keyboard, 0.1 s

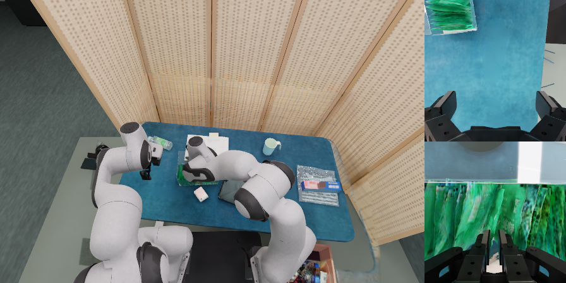R -65 1136 568, 0 100 0, 100 0 6, 9. L -284 928 475, 2 100 -2, -8 -1 -100, 85. Camera 1233, 1 82 57, 100 -2 0

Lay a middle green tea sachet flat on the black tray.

R> r13 x9
